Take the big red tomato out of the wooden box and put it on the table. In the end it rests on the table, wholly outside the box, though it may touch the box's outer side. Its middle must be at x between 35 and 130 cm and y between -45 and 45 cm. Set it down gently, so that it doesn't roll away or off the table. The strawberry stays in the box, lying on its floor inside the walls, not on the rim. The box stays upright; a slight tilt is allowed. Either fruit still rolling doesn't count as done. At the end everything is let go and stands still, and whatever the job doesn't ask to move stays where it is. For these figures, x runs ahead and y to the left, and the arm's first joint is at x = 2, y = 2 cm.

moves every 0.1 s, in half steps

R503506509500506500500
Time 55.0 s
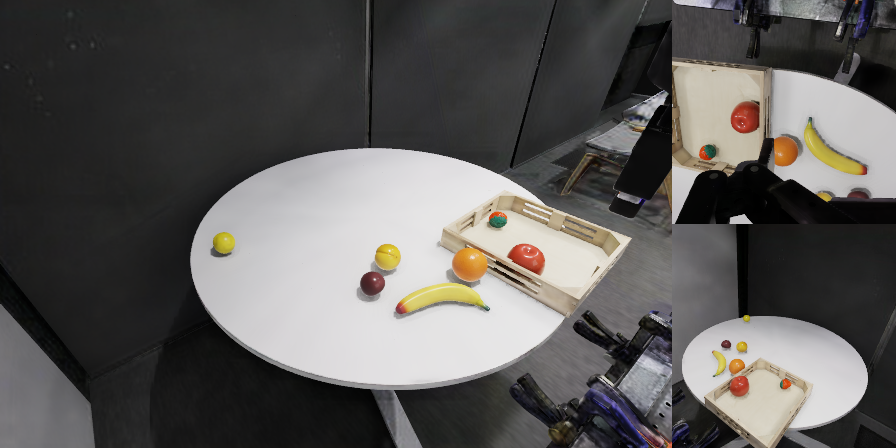C534 R576545327516596521427526437088e664466245

R506514519499512503500
R513530540499526504500
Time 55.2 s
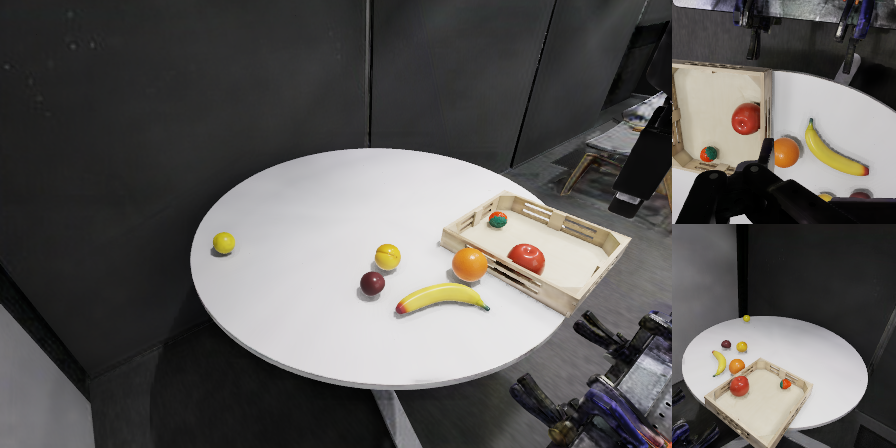C534 R577546328516596521425526439088e663466245

R520544561499538509500
R528566583497554511500
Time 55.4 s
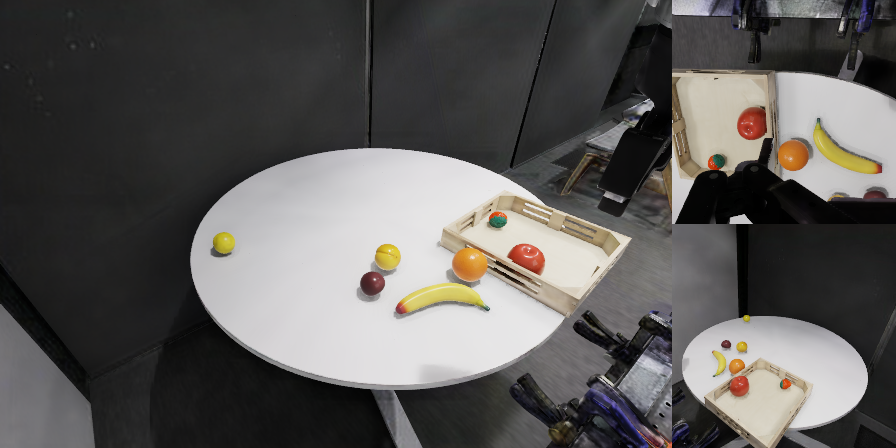C534 R579549332516597519420524446088e660464245

R534580600498566513500
R535590611497576516500
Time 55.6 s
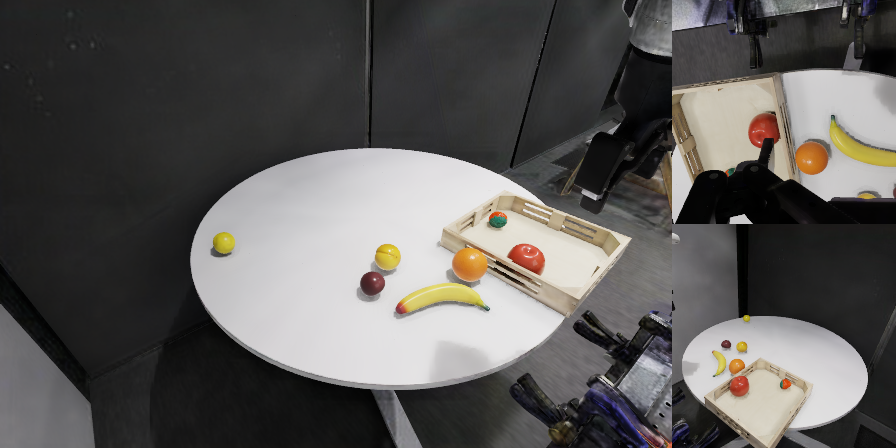C534 R581554339516597517411521459088e655462246

R536596612495584516500
R534600613496590518500
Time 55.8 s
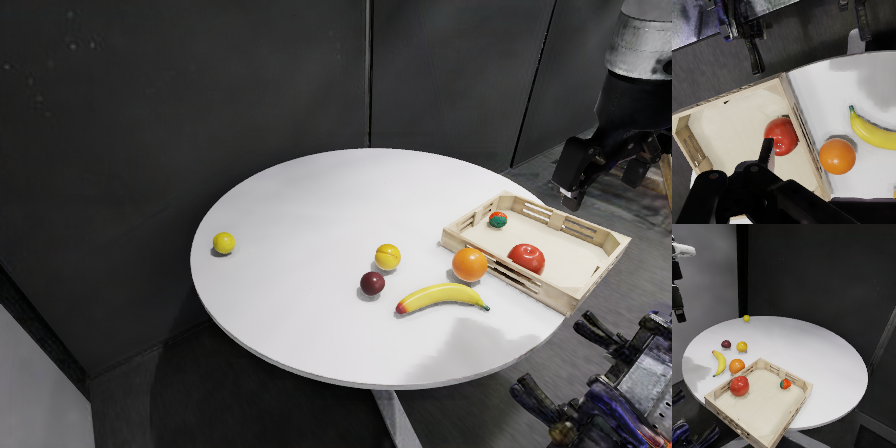C534 R585561348515598513404518479088e647458251

R531602612494594519500
R528606609494594521500
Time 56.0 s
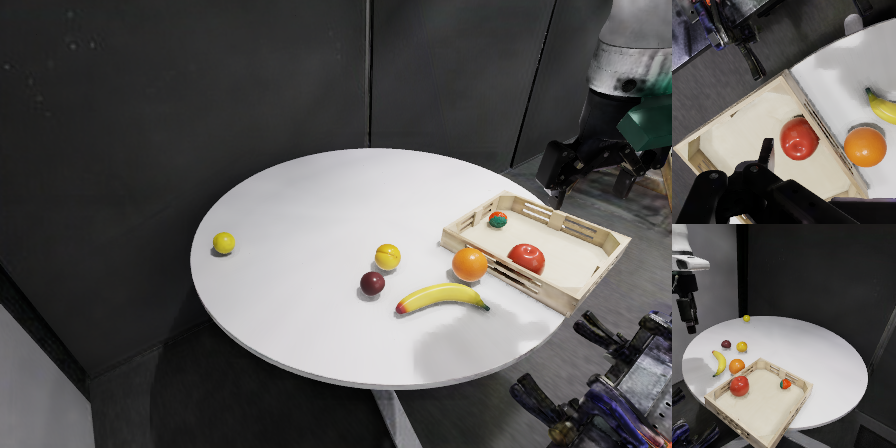C534 R588568356513599510401513501088e640455258

R526608607492594522500
R521608607492590522500
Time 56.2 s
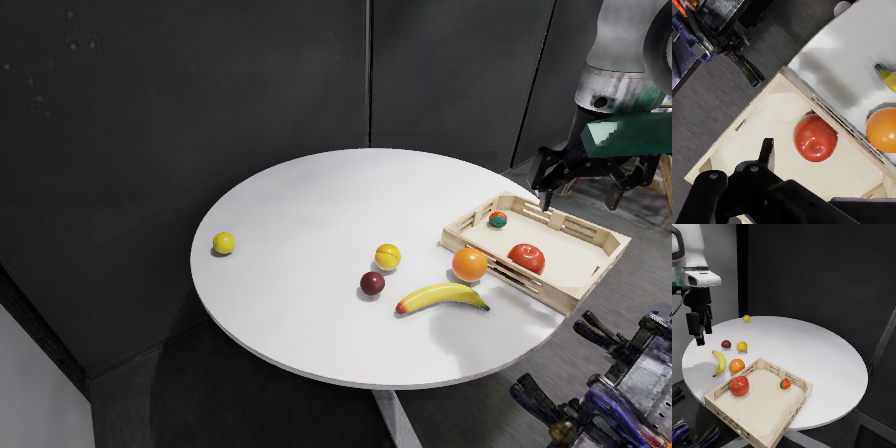C534 R592576363510599507403509523088e635452268

R519610607492586520500
R516616604494578519500
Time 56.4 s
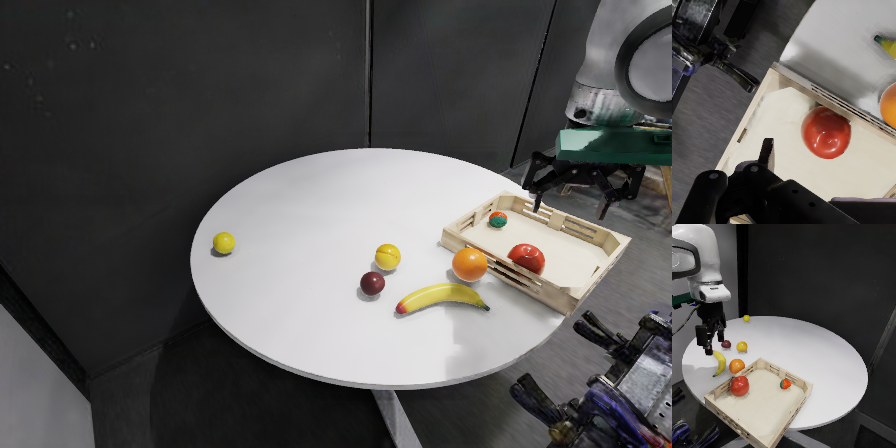C534 R594583370507600504410504543088e632451280

R515622602495570516500
R514620590496556512500
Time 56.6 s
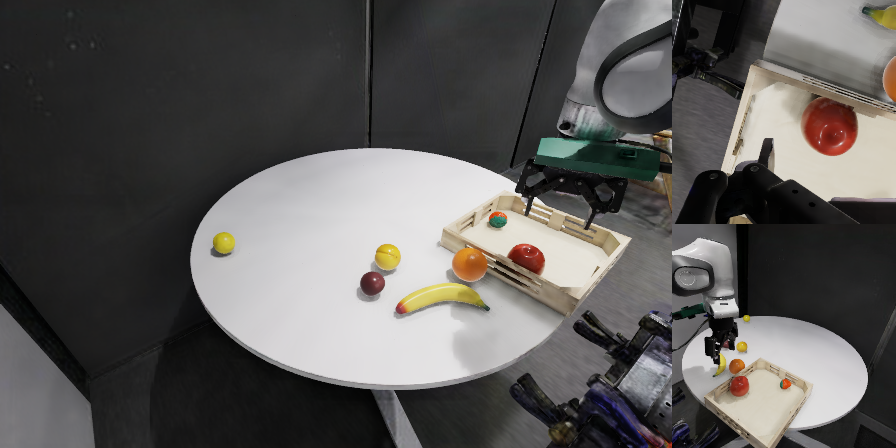C534 R596592377503600502418501558088e630451292

R512616580494544508500
R506592561496528506500
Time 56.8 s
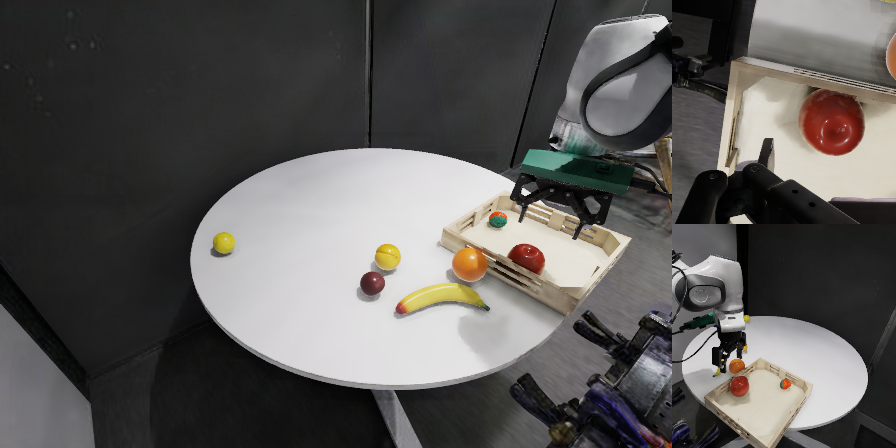C534 R597600381501600500424500566088e629453304

R503570546499516503500
R500540532501508502500
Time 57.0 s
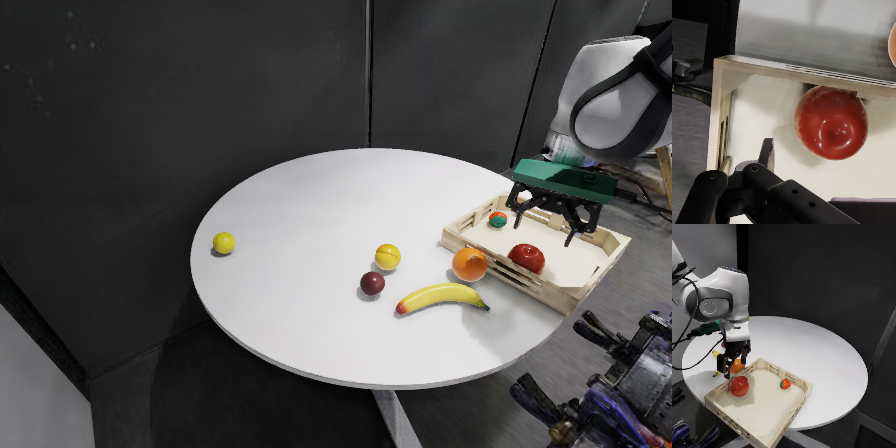C534 R597606384500600499427501568088e629455311

R499518522
R499502517
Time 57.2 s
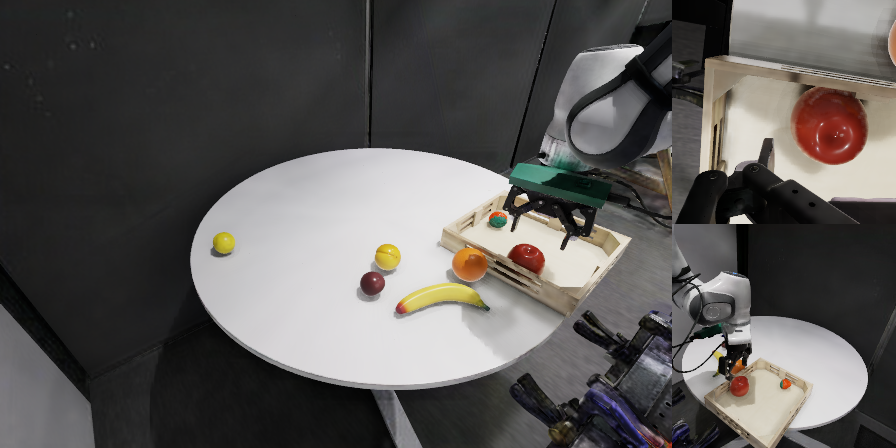C534 R597607384499600499427500568088e629456314

R503496514
R504496511
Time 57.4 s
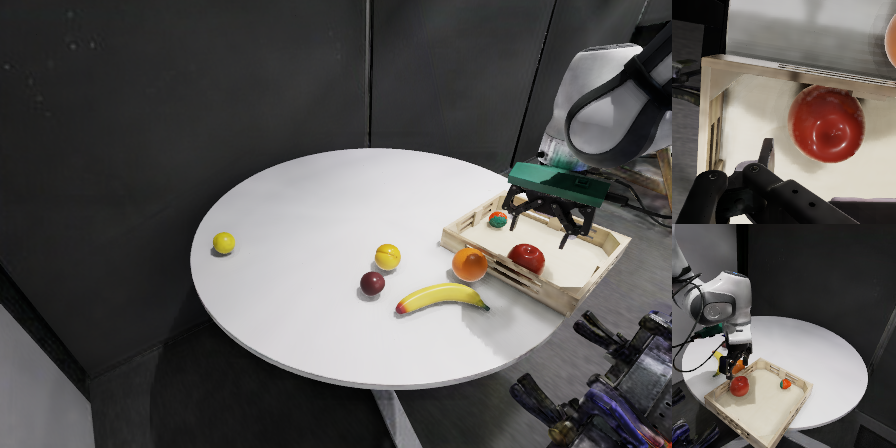C534 R597607385499600499427500569088e629456314

R505498509
R504500505
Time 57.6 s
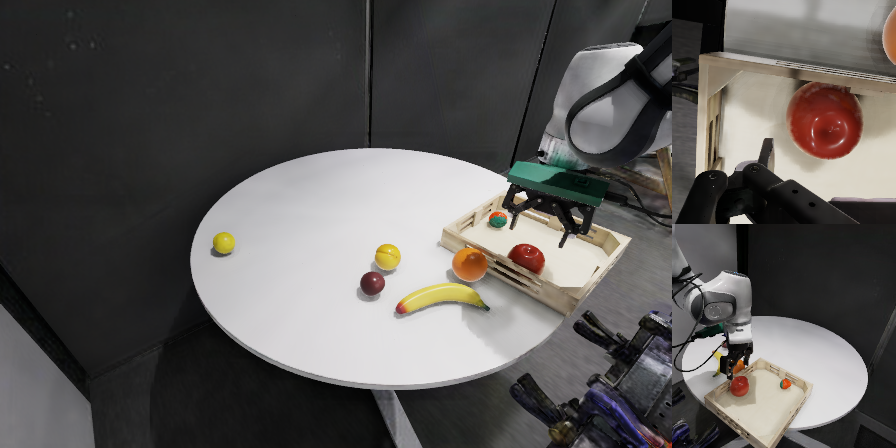C534 R597607386500600500428500569088e629456314

R503500503
hold
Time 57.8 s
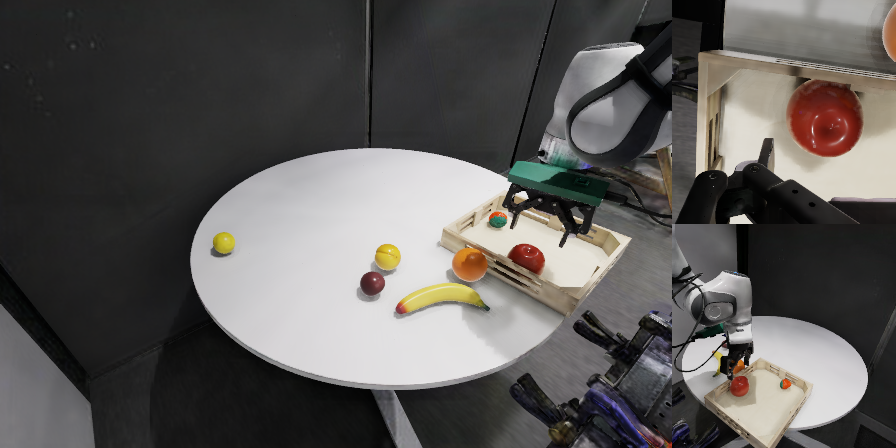C534 R597607386500600500428500569088e629456314

hold
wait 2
R499512504
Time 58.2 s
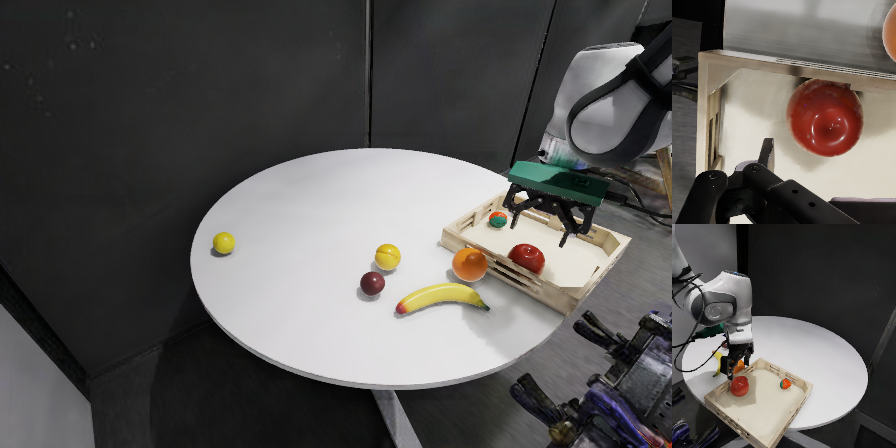C534 R597607386500600500428500569088e629456314

R499526509
R497552509
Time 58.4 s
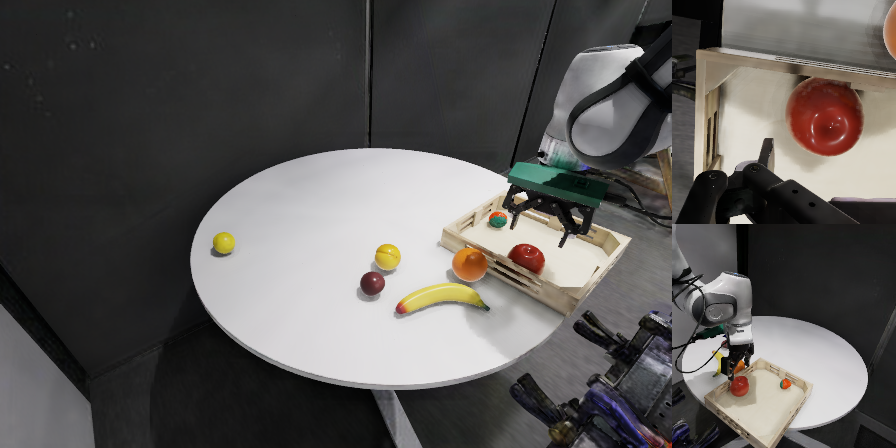C534 R598608387500600501428499569088e629457316

R495576510
R494588506
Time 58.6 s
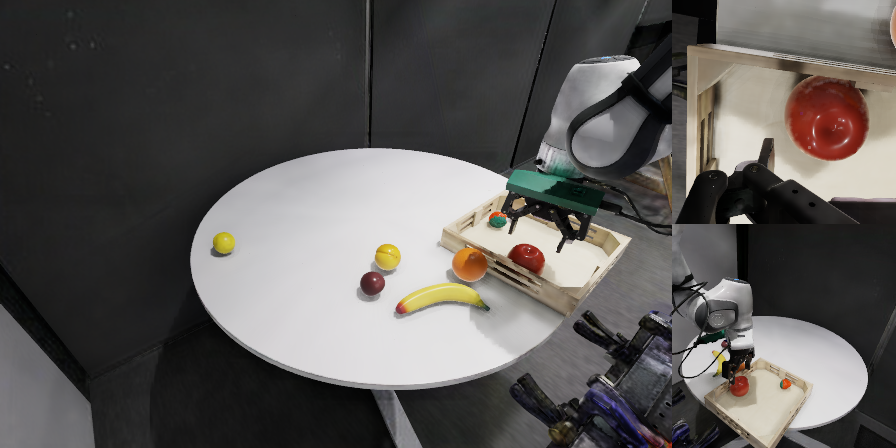C534 R598613387500600501428499569088e629459320

R490590501
R489580499
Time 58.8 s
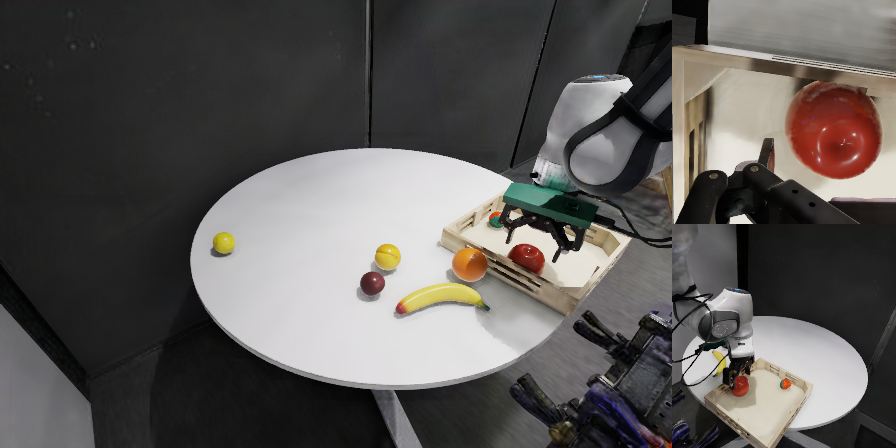C534 R598619387500600501428499569088e628462326

R489566497
R491546499
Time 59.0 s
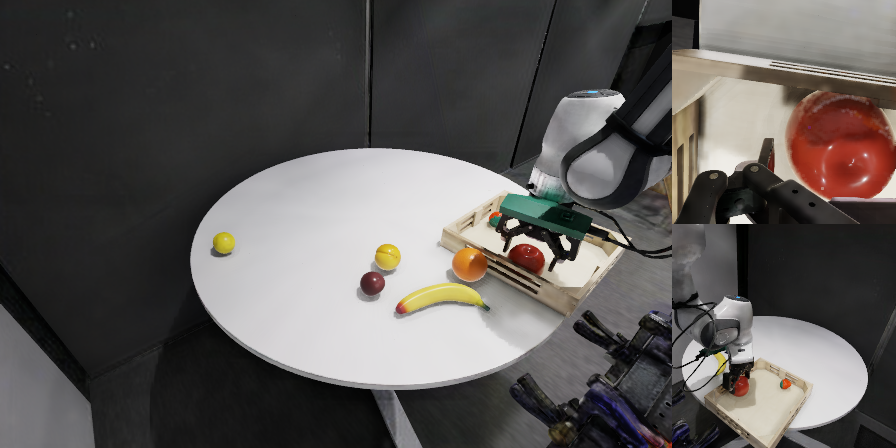C534 R598624387499600500428500569088e627465330

R493532498
R494516500
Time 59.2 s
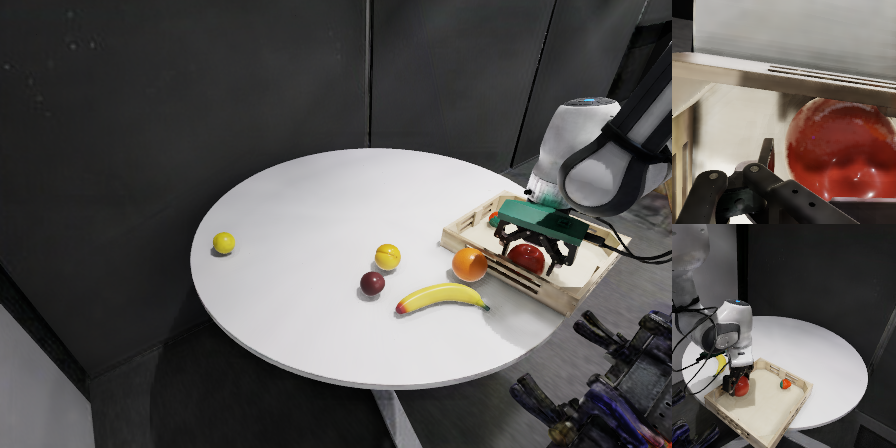C534 R597627387499600500428500569088e626466332

R496508501
R496502501
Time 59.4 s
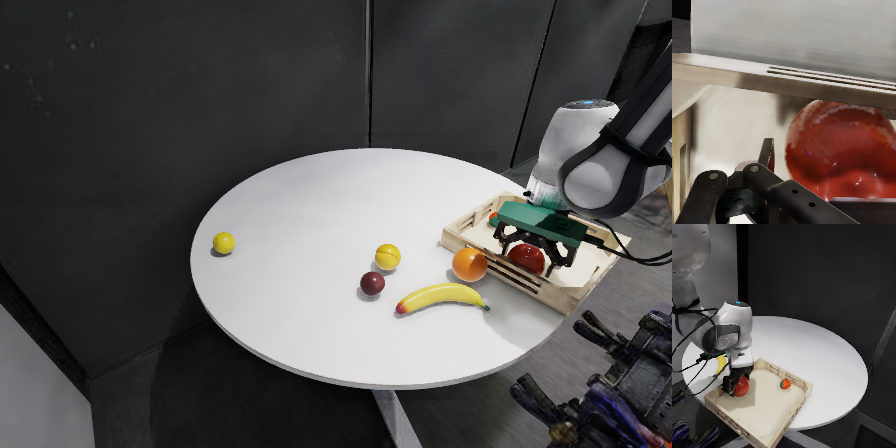C534 R597627387499600500428500569088e626467333

R496500501
R496500499
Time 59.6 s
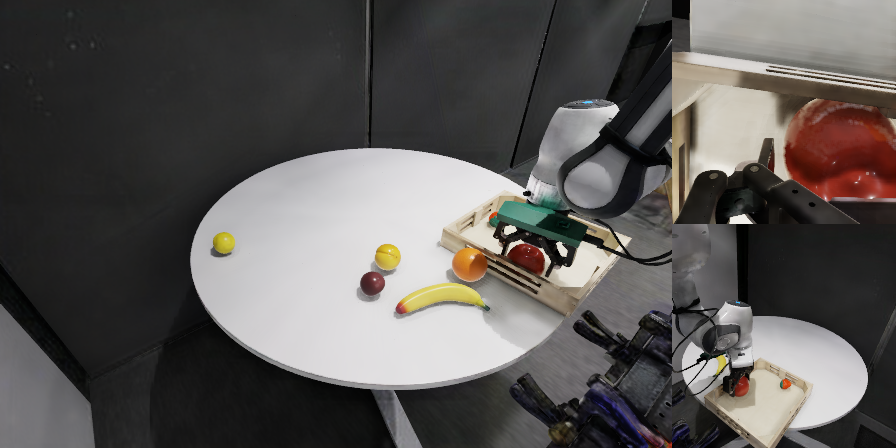C534 R597627387499600500428500569088e626467333

R496500499
R496500499499500498460
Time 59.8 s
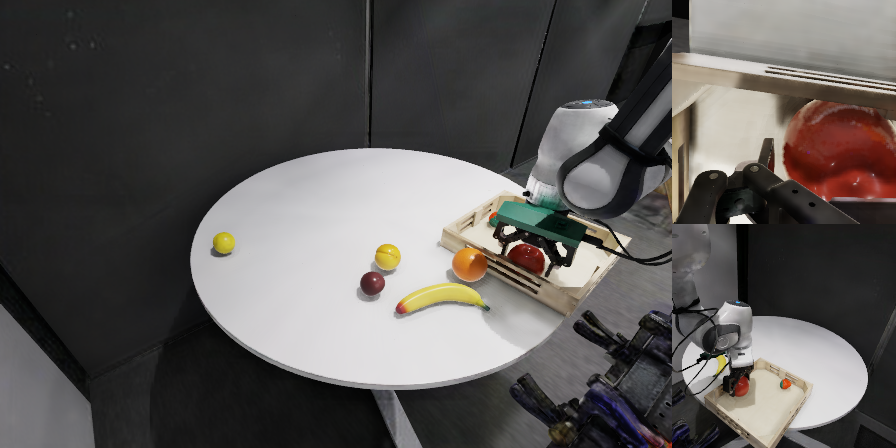C534 R597627387500600500428500569087e625467333

R497500499500500500460
R500500500500500500460
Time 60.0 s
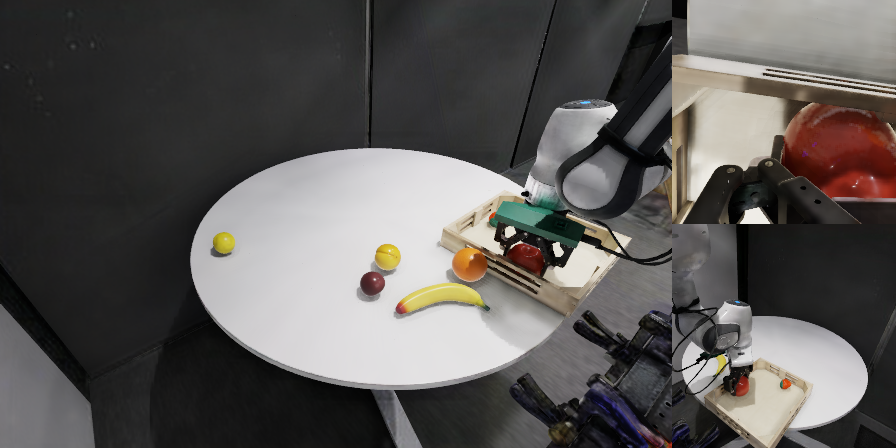C534 R597627387500600500428500569072e625467333

R502500499500500500460
R501502497500500500460
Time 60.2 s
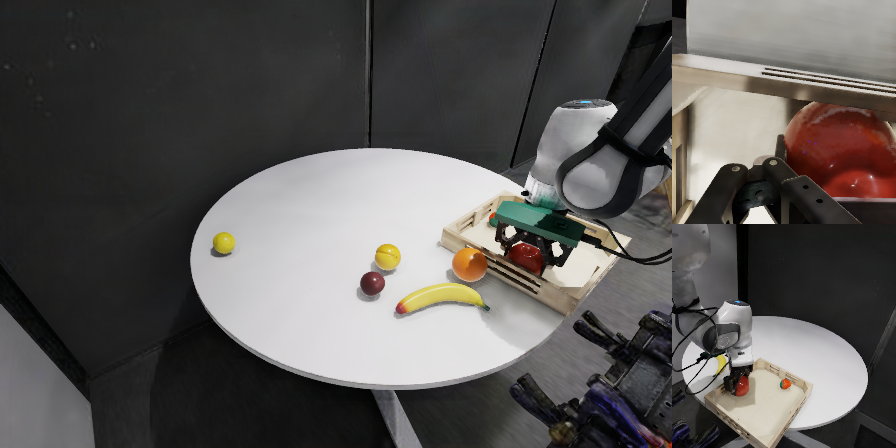C534 R597627387500600500428499569070e625467333

R501502497500500500460
R501502497500500500460
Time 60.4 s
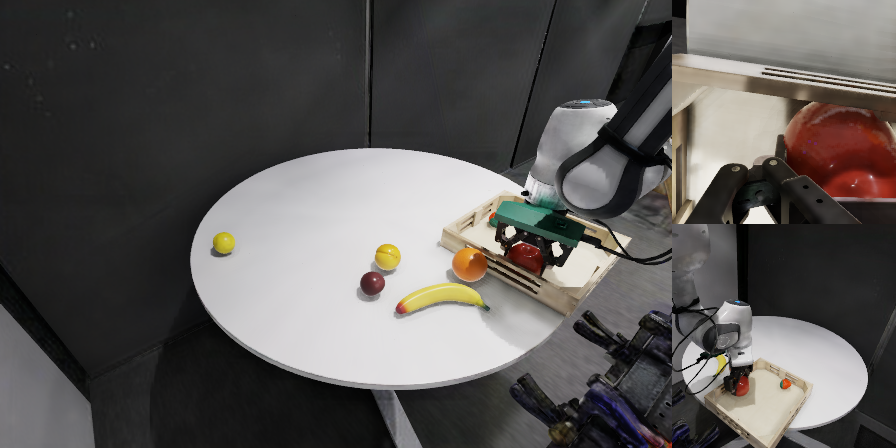C534 R597627387500600501428499569070e625467332

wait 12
R506486500
R511468503
R515426506
R518382509
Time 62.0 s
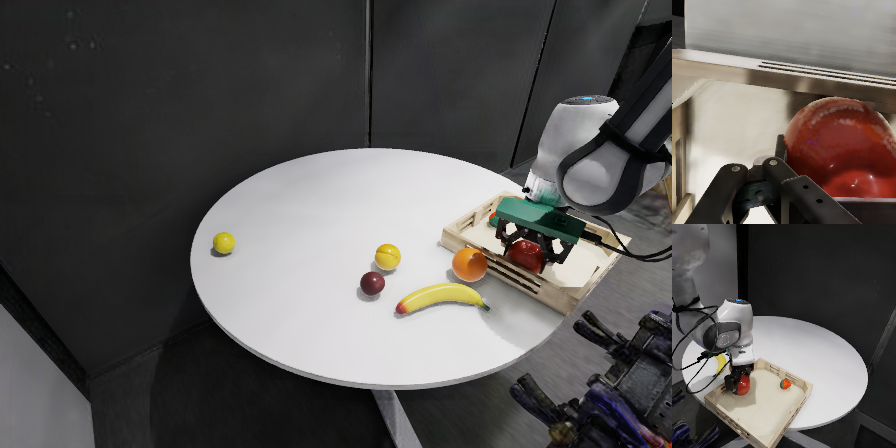C534 R597624389499600501429499570070e626465330

R498344513
R480320515
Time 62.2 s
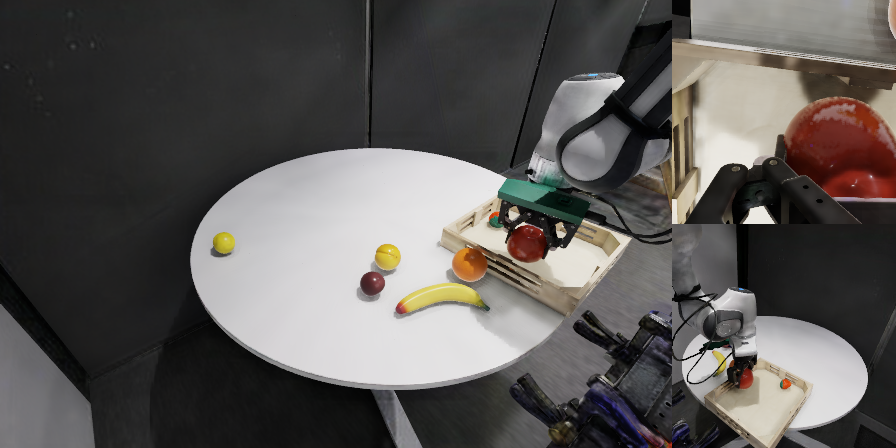C534 R597614391499600502429499571070e628461324

R437332527
R403352539
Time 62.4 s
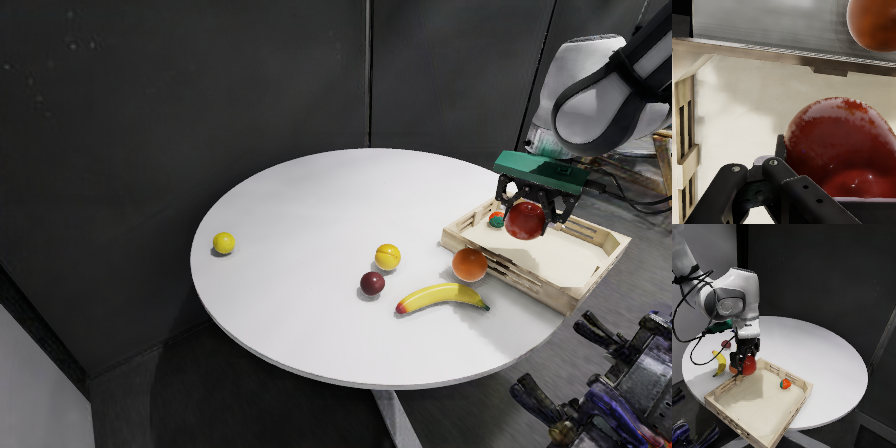C534 R592602395500600503429498570070e628457316

R370398554496496499490
R349438566494500500490
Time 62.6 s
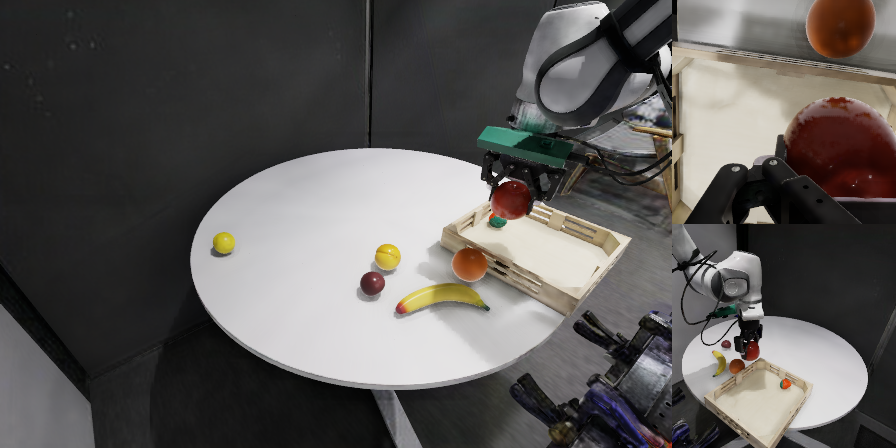C534 R583593399500600504428498569070e627456314

R337484574492500501490
R336516585492500501490
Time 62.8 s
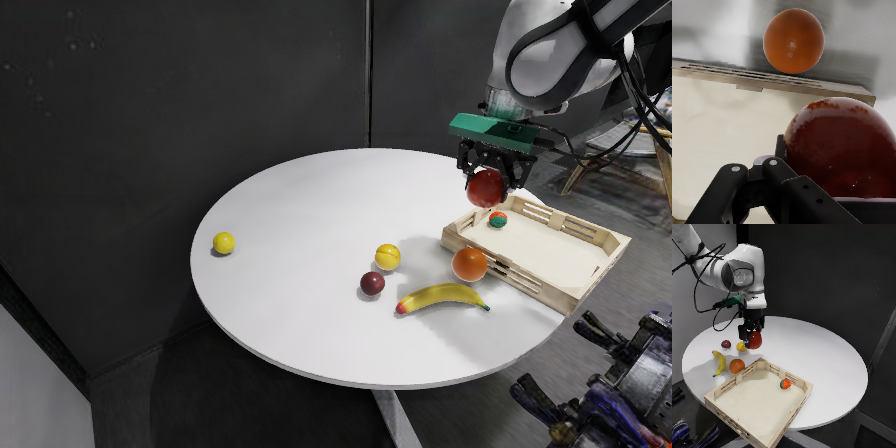C534 R571590404500600504428497569070e624459318

R342554589492500501490
R347578591491502499490
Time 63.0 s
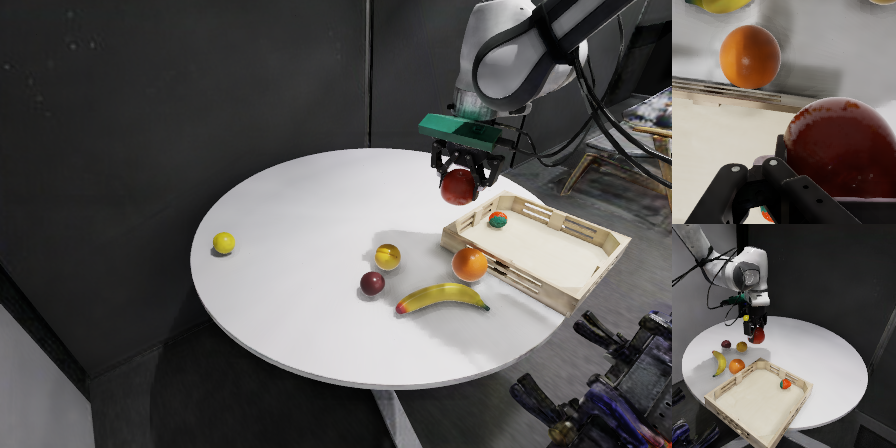C534 R559593410499600504428497569070e619464326

R369600582491502499490
R388614576493502498490
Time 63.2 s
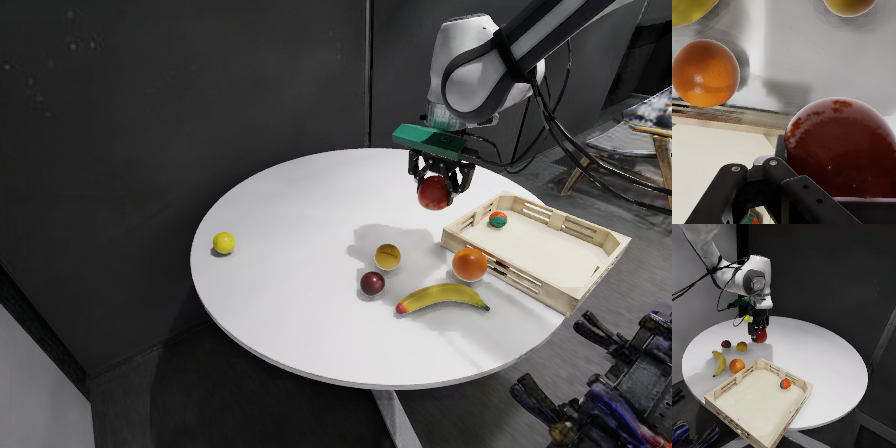C534 R549600415499600502428497569070e614472335

R419620559495500497490
R442618547
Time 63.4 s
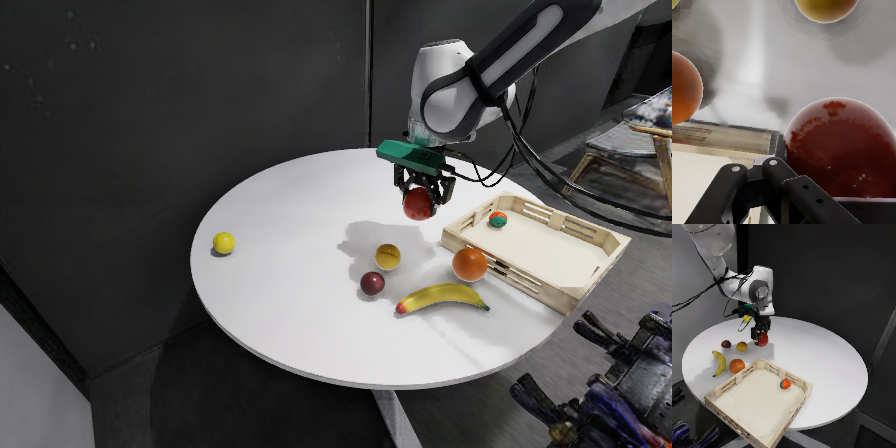C534 R544609418499600501428499569070e609480341

R463604534
R474590528
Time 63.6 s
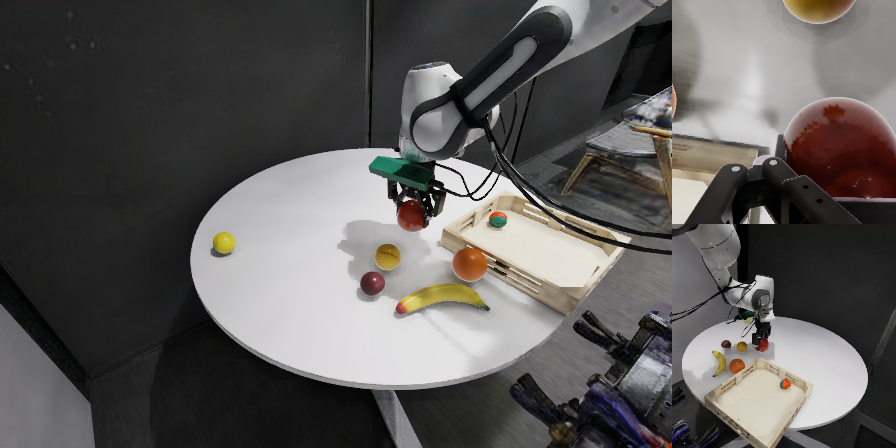C534 R542618420501600500428500569070e606486345

R482572521
R487558517
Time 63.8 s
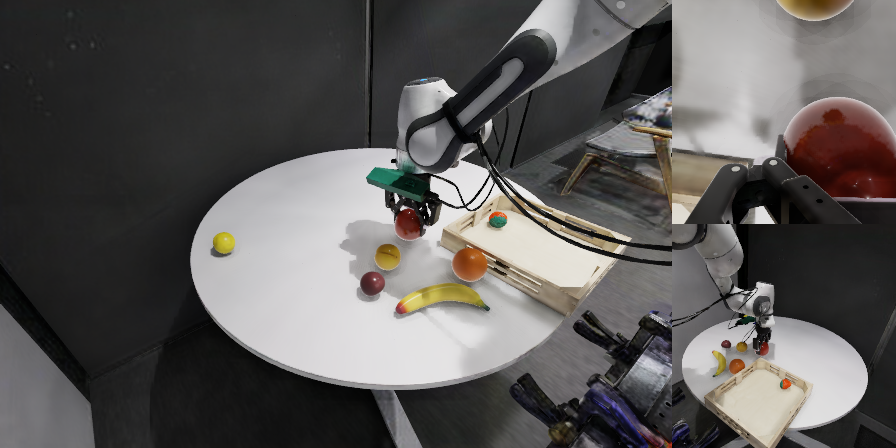C534 R541624420501600500428501569070e604491347

R490538514
R491524511
